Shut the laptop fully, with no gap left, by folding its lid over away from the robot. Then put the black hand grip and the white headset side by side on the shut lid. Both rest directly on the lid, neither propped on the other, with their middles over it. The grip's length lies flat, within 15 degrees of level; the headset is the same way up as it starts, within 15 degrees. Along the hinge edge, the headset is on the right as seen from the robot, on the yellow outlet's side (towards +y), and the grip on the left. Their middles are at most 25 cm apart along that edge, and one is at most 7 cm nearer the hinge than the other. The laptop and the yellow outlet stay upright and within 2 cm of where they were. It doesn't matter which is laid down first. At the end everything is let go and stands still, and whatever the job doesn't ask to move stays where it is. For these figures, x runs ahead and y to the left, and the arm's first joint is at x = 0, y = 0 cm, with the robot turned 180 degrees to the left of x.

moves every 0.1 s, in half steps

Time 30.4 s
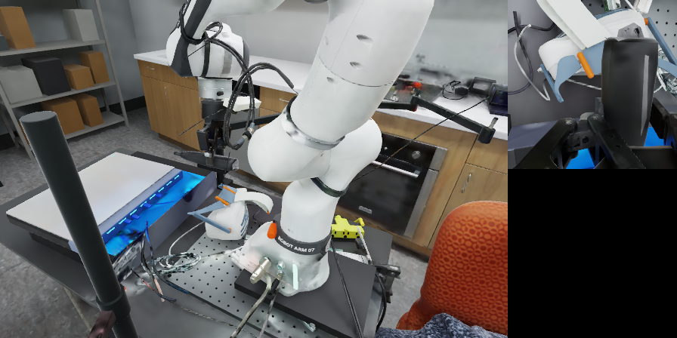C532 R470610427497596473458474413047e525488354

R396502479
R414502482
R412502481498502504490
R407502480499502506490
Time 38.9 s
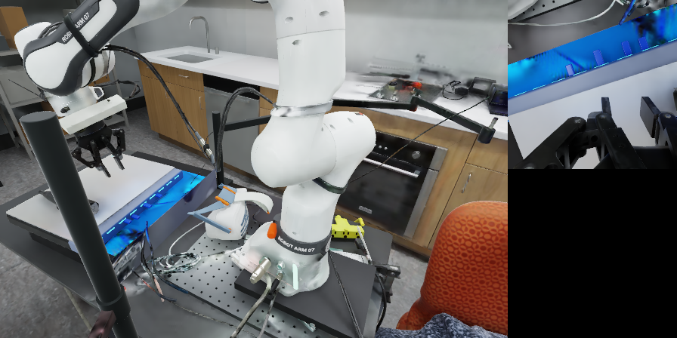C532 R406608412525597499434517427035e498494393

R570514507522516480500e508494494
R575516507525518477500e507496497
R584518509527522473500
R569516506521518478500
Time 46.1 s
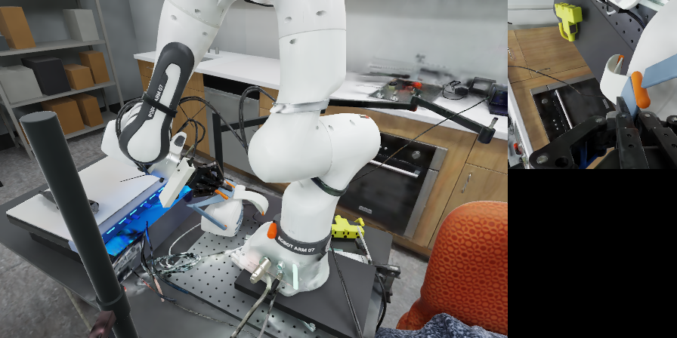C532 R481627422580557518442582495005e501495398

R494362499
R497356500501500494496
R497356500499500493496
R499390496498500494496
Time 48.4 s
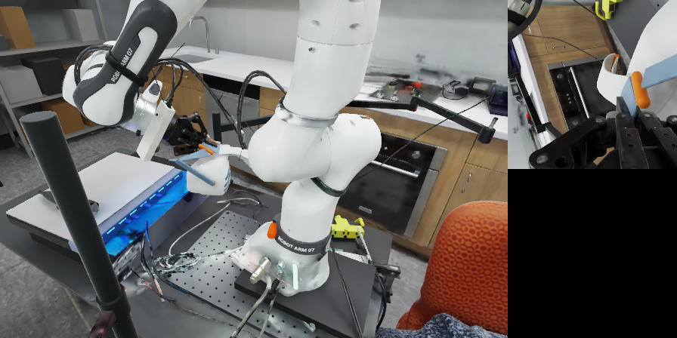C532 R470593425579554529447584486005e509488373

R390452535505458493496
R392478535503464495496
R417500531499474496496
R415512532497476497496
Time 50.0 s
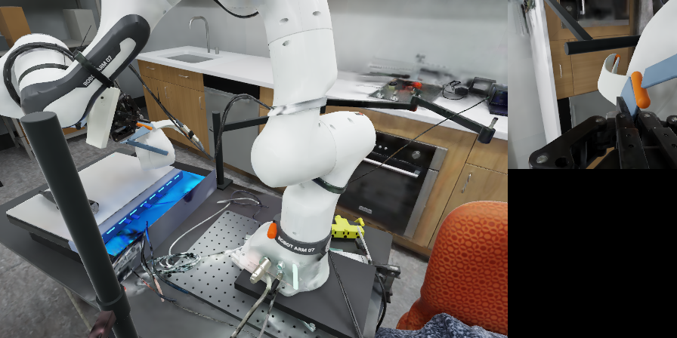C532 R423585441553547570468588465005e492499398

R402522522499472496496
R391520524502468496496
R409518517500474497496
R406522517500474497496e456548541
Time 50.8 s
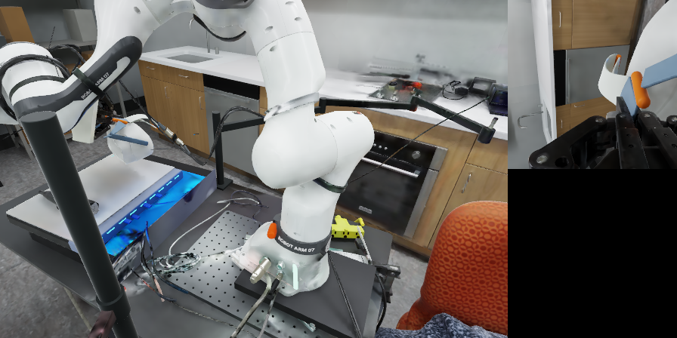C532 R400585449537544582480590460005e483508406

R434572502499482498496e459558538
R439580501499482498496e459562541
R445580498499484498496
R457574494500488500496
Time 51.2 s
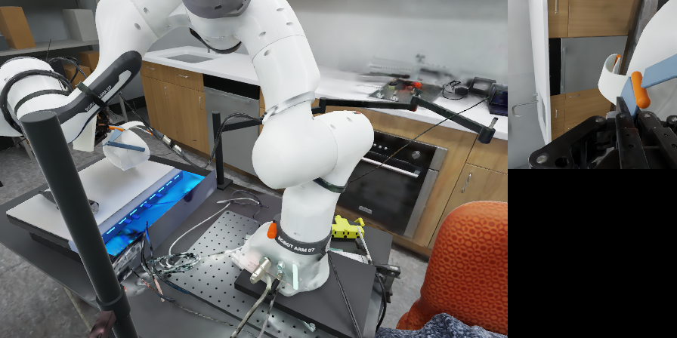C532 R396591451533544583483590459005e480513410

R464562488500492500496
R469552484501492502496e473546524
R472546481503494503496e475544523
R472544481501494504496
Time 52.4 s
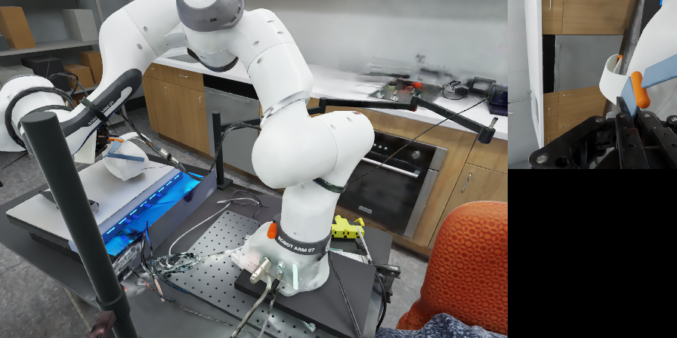C532 R393600450532545583486589458005e476522417

R482526484502496506496
R485524484502496506496
R490518488
R494512492
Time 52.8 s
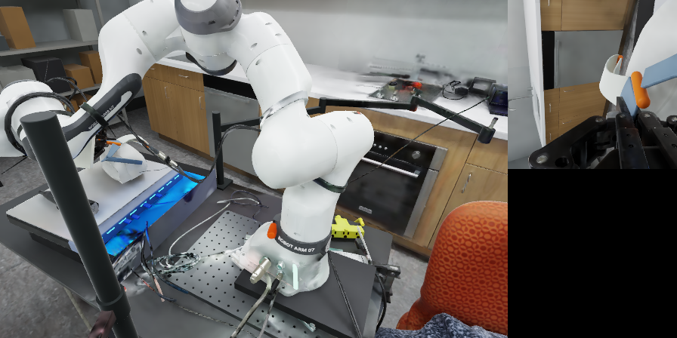C532 R391602449530544584485590459005e475524417

R496510495
R499510496
R500510497
R500510497
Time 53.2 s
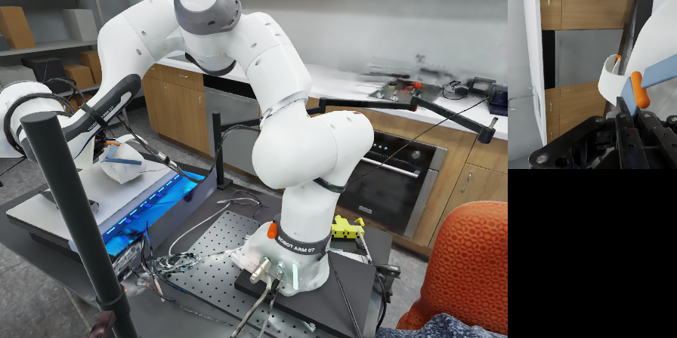C532 R391602449530544585484590459005e475524417

R500510500
R500510500
R500510500
R500510500
R500510500
R501508502
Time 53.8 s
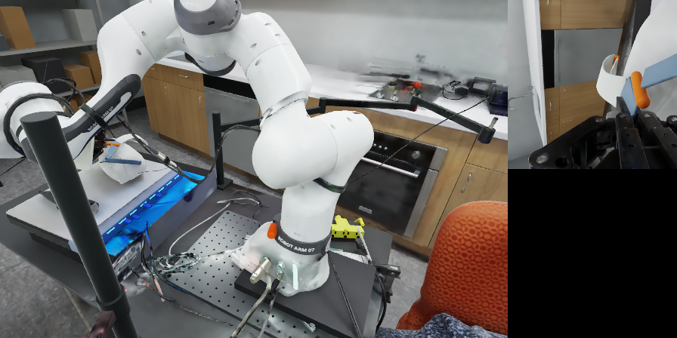C532 R390603448530544585484590459005e475524417

R501508502
R503508503
R504508502
R504506502499500498528
R504506502499500498528
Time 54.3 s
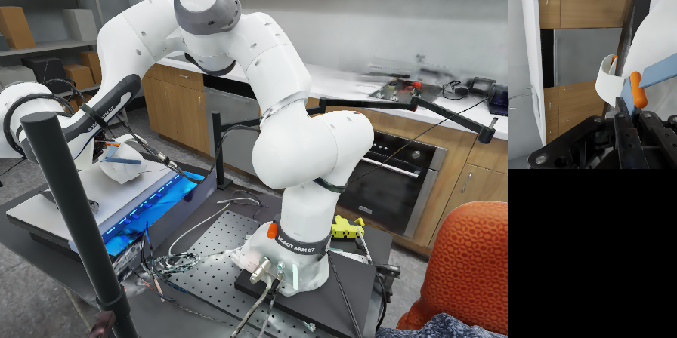C532 R390603448529544585484590458007e475524417

R504506502499500498526
R503498503500500500516
R501496502499500498506
hold
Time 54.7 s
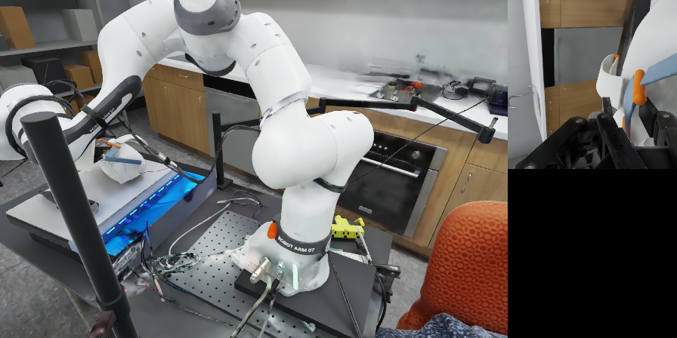C532 R390603449529544585484590459033e475524417

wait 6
R496490480
R490480459
R479462432
R471444413497500500500
R470406419493502503540e489488473
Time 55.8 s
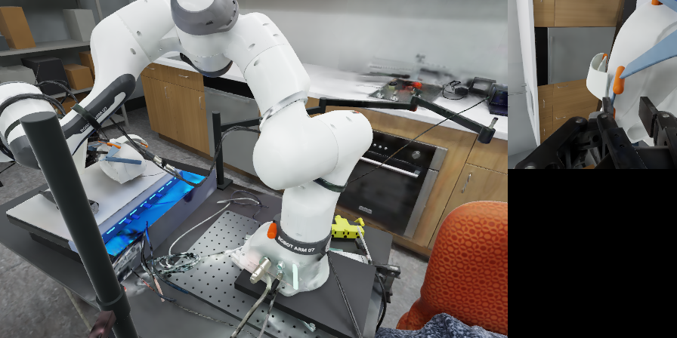C532 R388602440528547584485588455034e474523415

R474374433487504506540e506474479
R483352457476504509540
R490344475469504510540
R499380496478504505534
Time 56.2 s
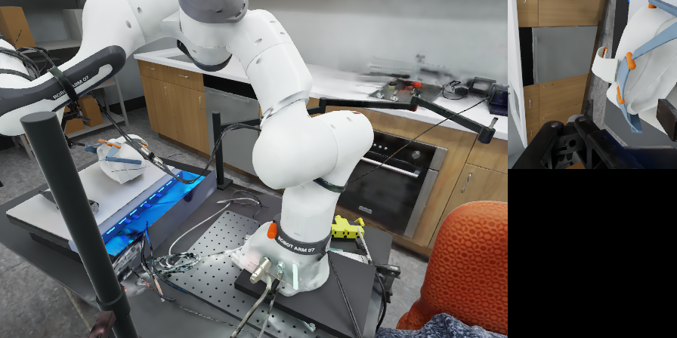C532 R384587431526558578480582446064e475520413

R504422505488502502524
R502462506499502498515
R501482502500500497505
R498486501
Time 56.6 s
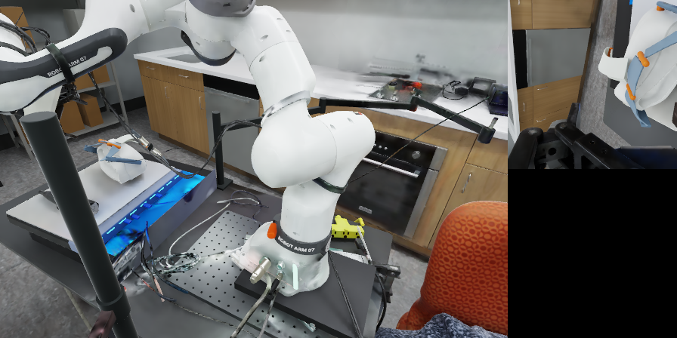C532 R385579431525562574478578442089e478517413

R498484501
R498484501
R498484501
R500486500
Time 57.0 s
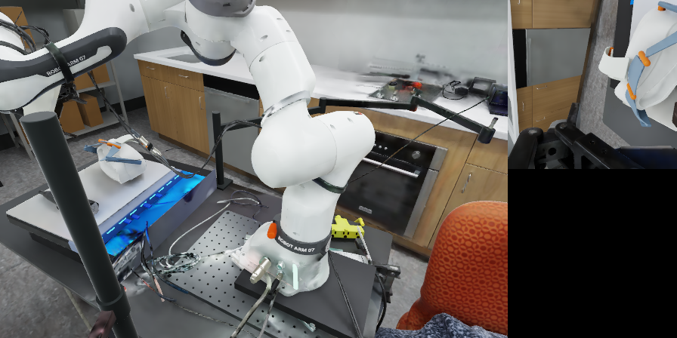C532 R384579431526562574479578441089e478517413

R500488500
R500492500
R501496502
hold
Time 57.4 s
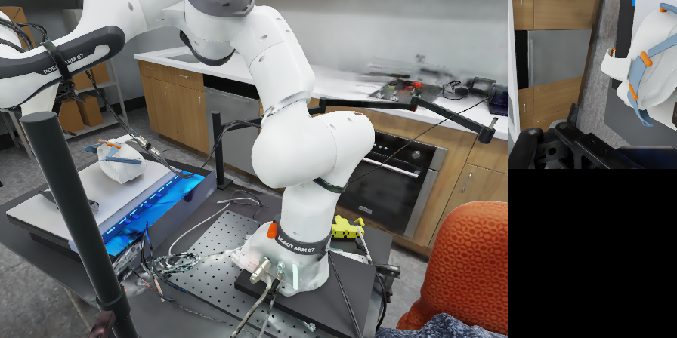C532 R385578431526562574479578442089e478517413

hold
hold
hold
hold
hold
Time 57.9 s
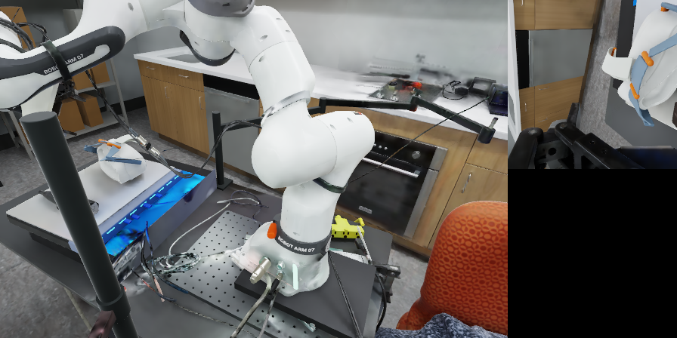C532 R384577431526562574479579442089e478517413

hold
hold
hold
hold
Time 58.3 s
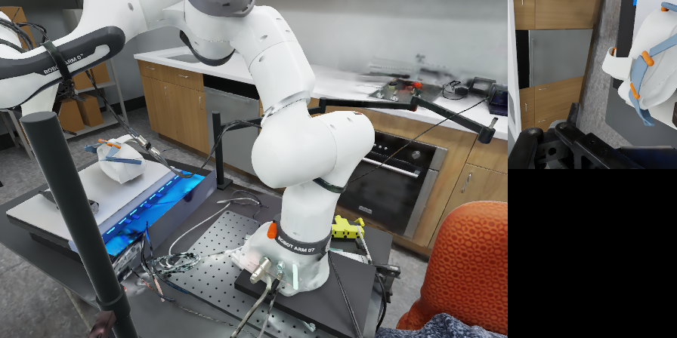C532 R384577431526562574479579442089e478517413

hold
hold
hold
hold
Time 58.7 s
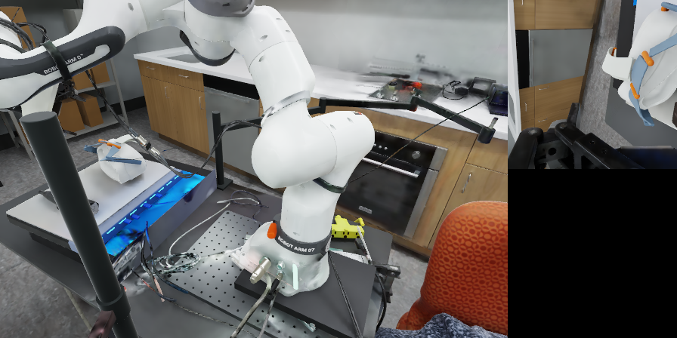C532 R384577431526562574479579442089e478517413

done
